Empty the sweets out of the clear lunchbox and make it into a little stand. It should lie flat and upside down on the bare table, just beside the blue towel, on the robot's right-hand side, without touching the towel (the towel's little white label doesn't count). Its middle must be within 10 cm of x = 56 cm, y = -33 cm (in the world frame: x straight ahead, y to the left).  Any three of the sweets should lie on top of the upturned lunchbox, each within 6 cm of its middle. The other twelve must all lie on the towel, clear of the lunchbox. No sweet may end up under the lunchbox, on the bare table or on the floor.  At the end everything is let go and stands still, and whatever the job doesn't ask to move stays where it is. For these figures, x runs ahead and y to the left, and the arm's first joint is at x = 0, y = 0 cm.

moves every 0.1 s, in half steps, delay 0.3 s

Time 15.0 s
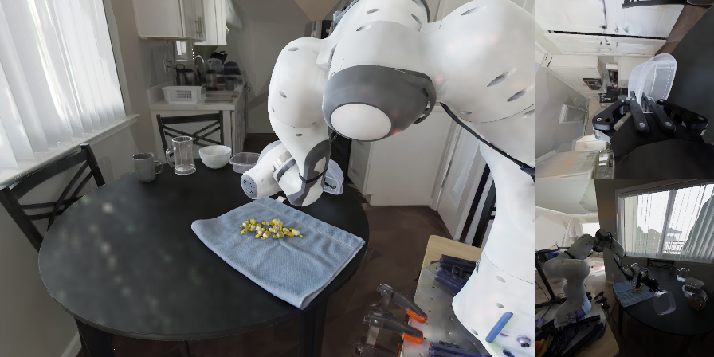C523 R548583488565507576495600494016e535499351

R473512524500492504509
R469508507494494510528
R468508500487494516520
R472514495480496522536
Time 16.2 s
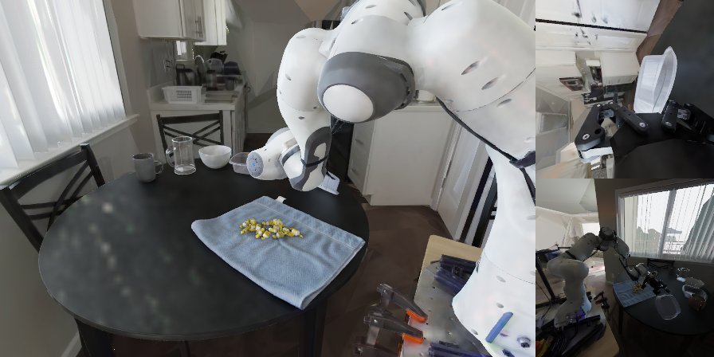C523 R544591496559531575478595478087e539494362

R482578476473500524500
R487570480479500520500
R490564481481500516500
R493552484484500513500
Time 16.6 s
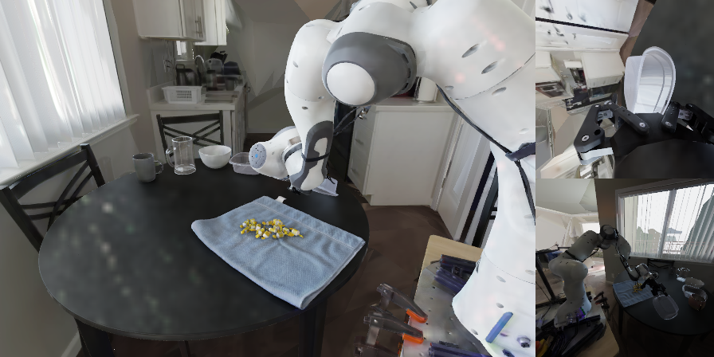C523 R541601493554547569466588466089e542491368

R494544487487500510500
R495532490491500507500
R497522492491500505500
R497518492494502504500
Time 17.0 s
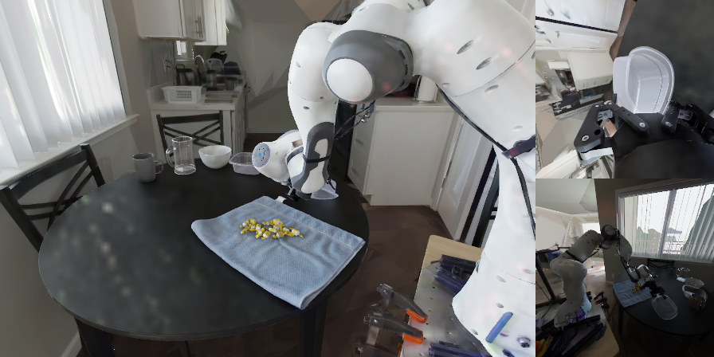C523 R540609491550556566460582460089e543491371

R497516492495502502500
R497514492
R498514495
R499512497
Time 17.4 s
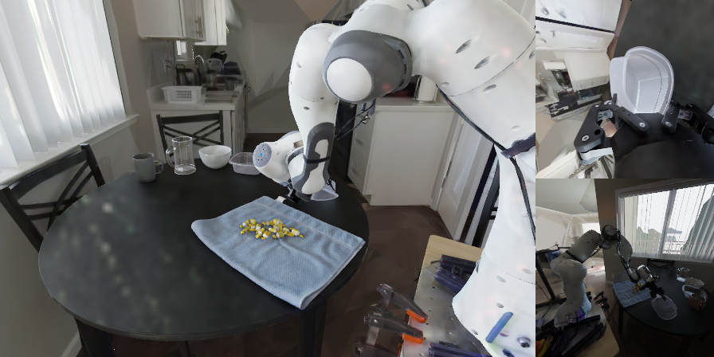C523 R540610491550558565459582459089e543491372

R500508500
R499506502
R499502504
R497502503
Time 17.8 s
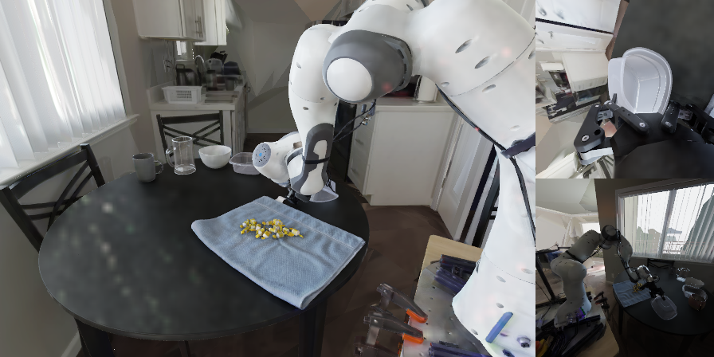C523 R540612490550559563458580458089e543491372

hold
hold
hold
R495502496496500505500
R491502490490500509500
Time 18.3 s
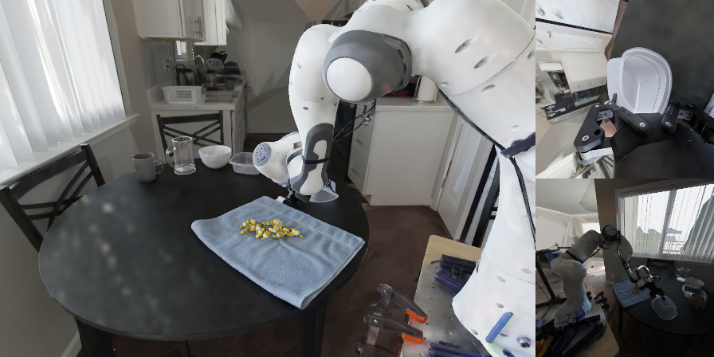C523 R540612490549560563458580457089e543491373

R478500479482500519500
R470492467475500527500
R460468454465500534500
R454446441459500540500
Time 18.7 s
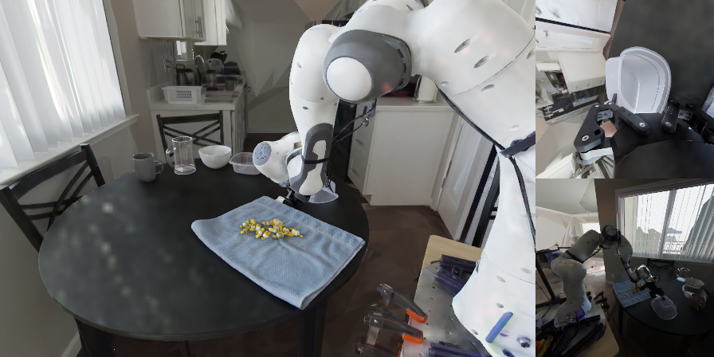C523 R538613489548562562456578456089e544490374

R455426429456500541500
R456414420456498541500
R453420396455496538486
R449434373449496536486
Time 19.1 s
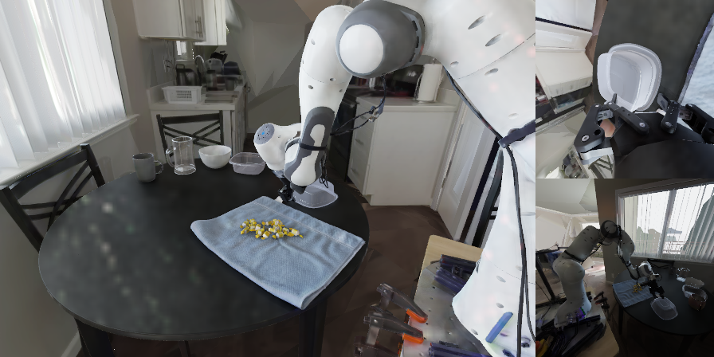C523 R531611486537577551445563445088e552483378

R442450346447492531475
R436462331449490527485
R433472325453486520474
R435482322457484515483
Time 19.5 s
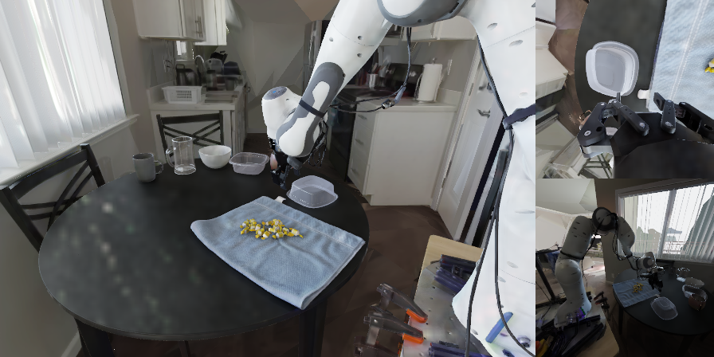C523 R520599476517593533435536433075e567469380

R443494334465482508482
R453500346471484503492
R474506380477488498490
R492510411483492495500
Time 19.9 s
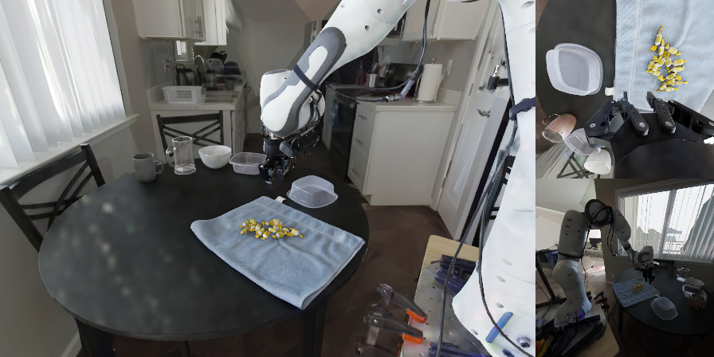C523 R504592452500599511438508422047e575462377

R511512444490496494500
R521512463492498493500
R526512472495500491500
R527512474495500491500
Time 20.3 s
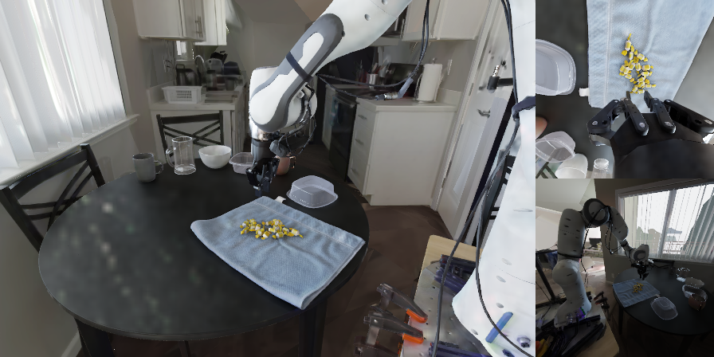C523 R496592439497600503443501418037e575461375

R527512474495502491500
R527512474495502491500
R521508478496502494500
R515504484
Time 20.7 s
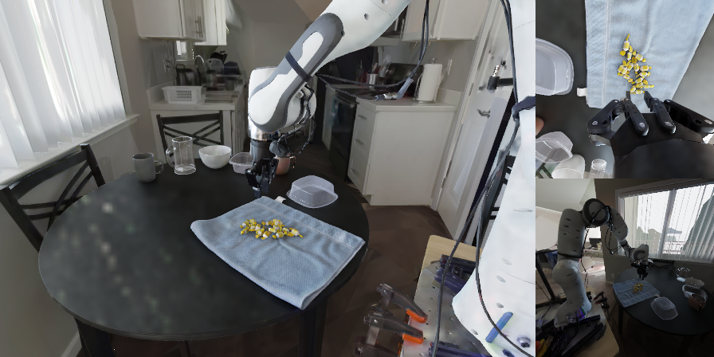C523 R497592438498600502444501417037e575461374

R506500490
R501498496
hold
hold
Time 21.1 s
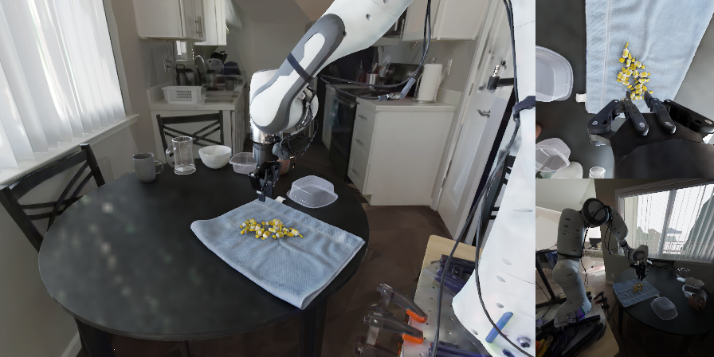C523 R500593435500600500444500417037e576461374

hold
hold
hold
hold
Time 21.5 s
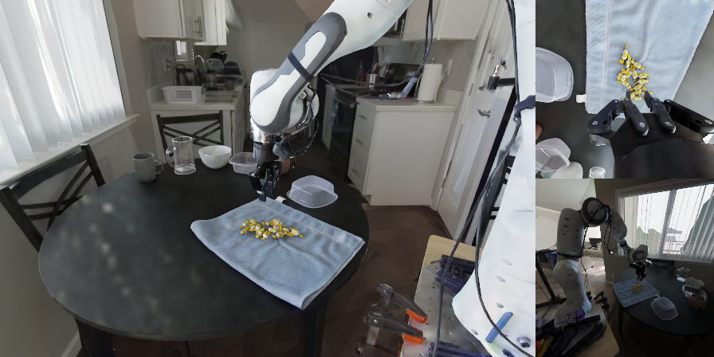C523 R500593435500600501444501417037e576460373

R510506497500502500500
R520510493500506500500
R555520481500516500500
R585528471500524500500
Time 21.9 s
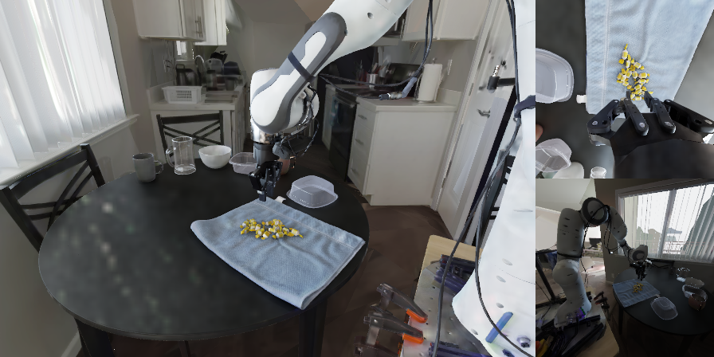C523 R500593435500600501443501418037e576460373

R605534464503528503500
R615534459505530504500
R596526465505524504500
R571514472504520506500
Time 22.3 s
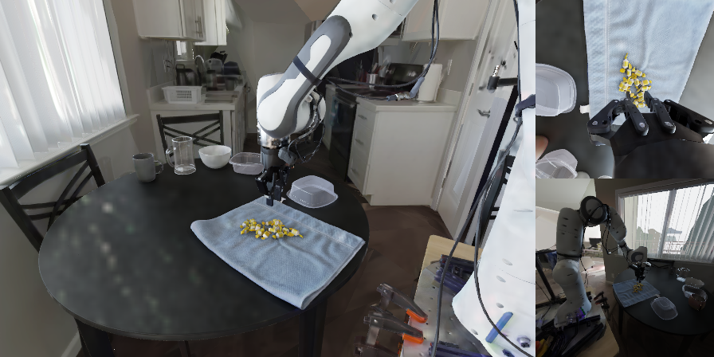C523 R507597433502600499437501423037e578459373

R538502485504512506500
R515496495504506506500
R501494503504502506500
R495494507504500506500
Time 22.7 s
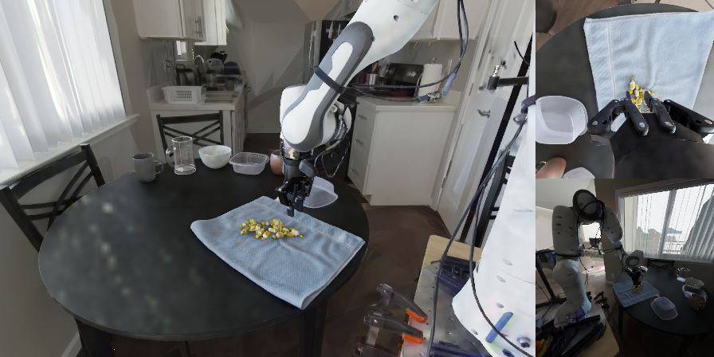C523 R522602427503600498427501431037e582456370

R494496509505500504500
R496498509505500504500
R498498506
hold
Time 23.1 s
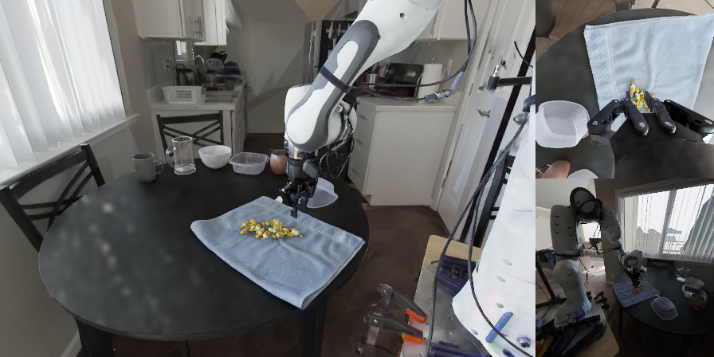C523 R523601427502600499426501433037e584455369

hold
hold
hold
hold
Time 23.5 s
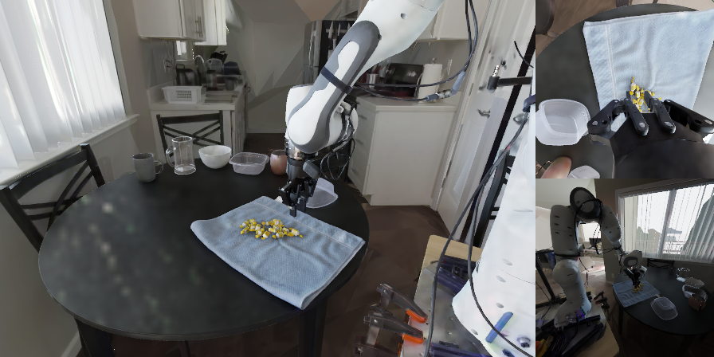C523 R523601427500600500426501433037e584455369

hold
hold
hold
hold
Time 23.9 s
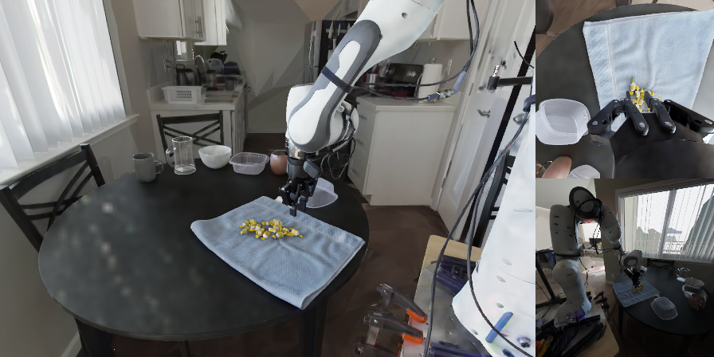C523 R523601427500600500426500433037e584455369

R503510499
R506518496
R510540491
R514558486
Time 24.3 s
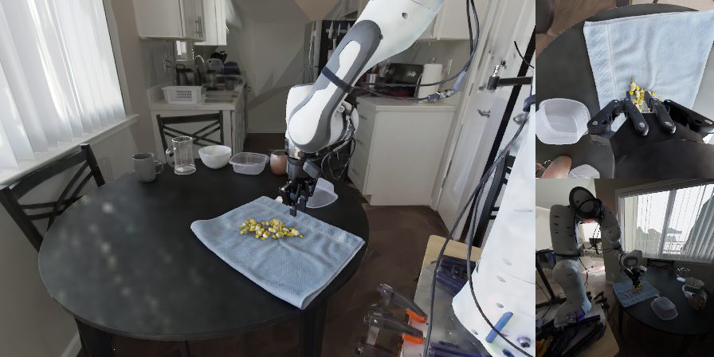C523 R523601427500600500426501433037e584455369

R512572485
R511578489
R505574493
R501568498
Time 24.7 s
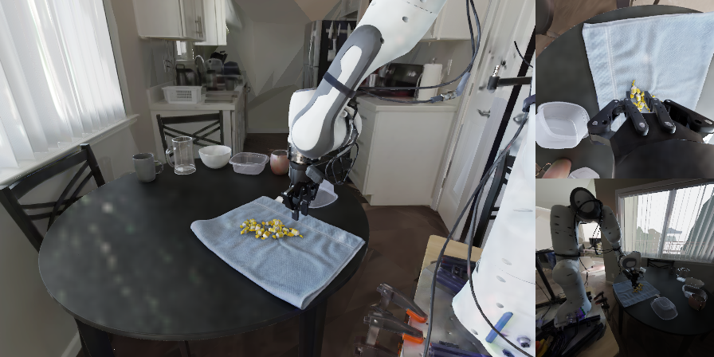C523 R525605426500600501426501433037e583456370

R497558501
R494550504
R493534506
R491524507
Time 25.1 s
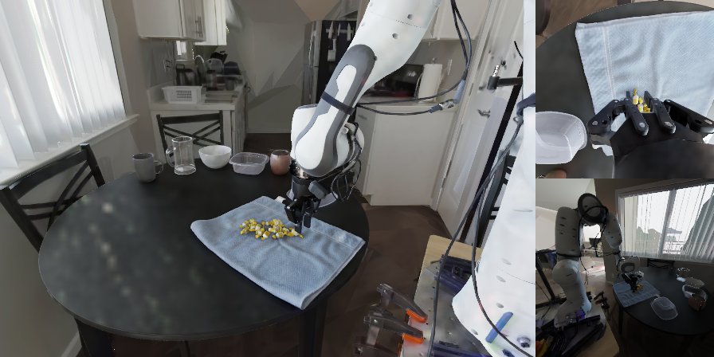C523 R527614424501600501427502432037e579459373

R491516507
R490512509
R490512509497500501464
R490512509497500501464
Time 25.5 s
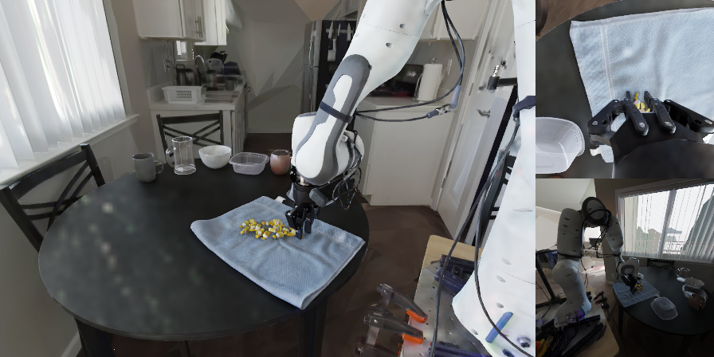C523 R527617423501600501426502432037e577461375

R491512507497498501467
R493510506500498500478
R497506503500498500488
R499502502
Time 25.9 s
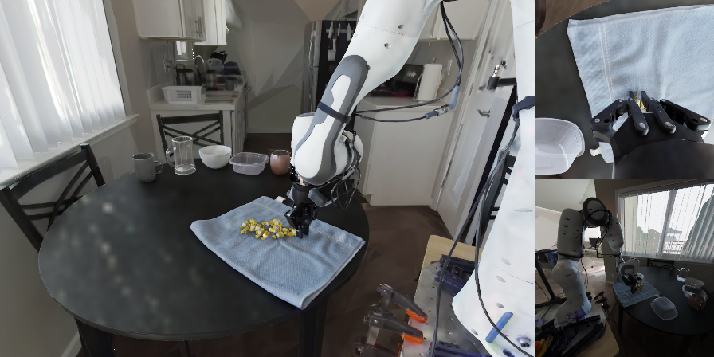C523 R526618424501600501426501433018e576461376

hold
hold
hold
hold
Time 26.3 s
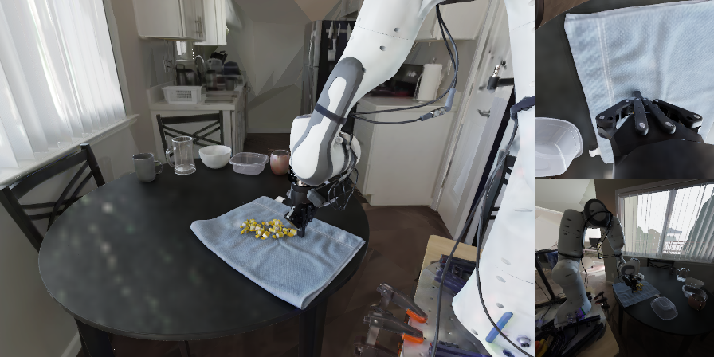C523 R526619424500600501426501433001e575462376

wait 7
R502486501
R501470503
R502454505
R502438505
R504442501
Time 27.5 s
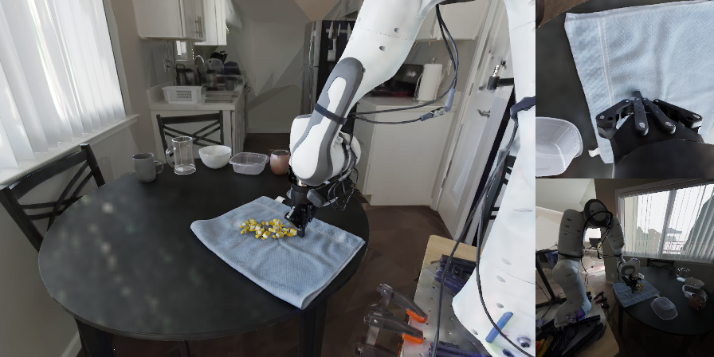C523 R526619424500600501426501432001e575462376

R506452496
R507464492
R510474491
R510480491
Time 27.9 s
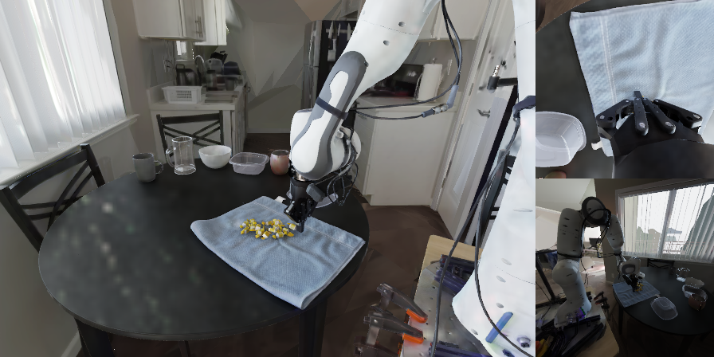C523 R525615426499600502426501433001e577460375

R507486494
R506492496
hold
hold
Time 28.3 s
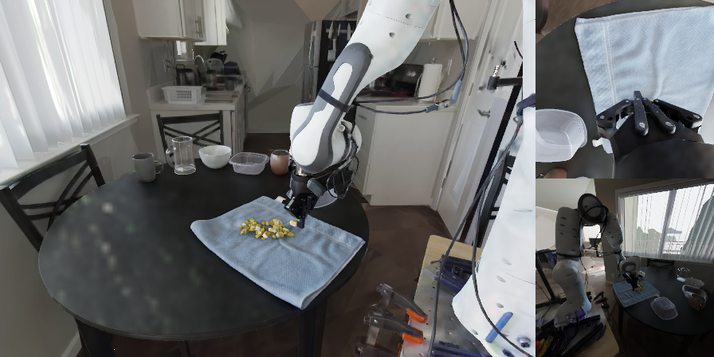C523 R525611425500600501426500432001e579459373

R497504501
R497504503
R497504503
R497504503
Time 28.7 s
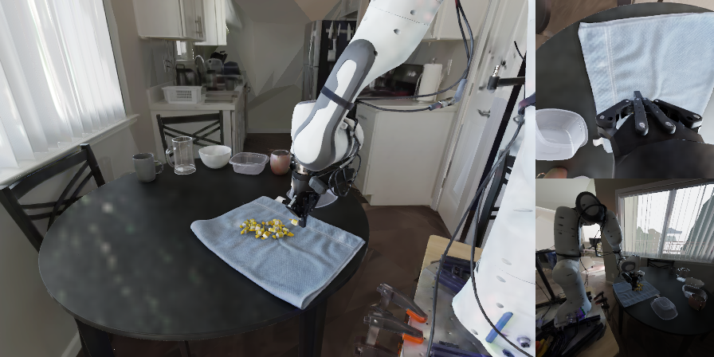C523 R526610425500600501427501432001e580458372

R497504503
R497504503
R497504503
R497504503
